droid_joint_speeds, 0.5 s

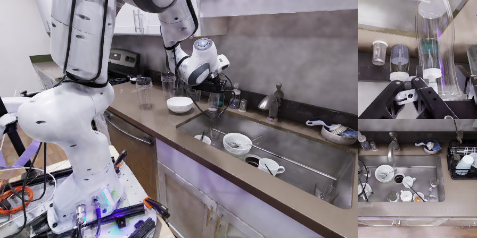R joints -47 22 57 -133 1 187 -26, 668 127 178, 62 33 -72, -45 89 2, 48. Camera -31 -491 469, 53 72 -46, 80 -60 -1

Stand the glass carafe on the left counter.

[0.54, 0.31, -0.23, 0.42, -0.08, -0.02, -0.11, 0.90]
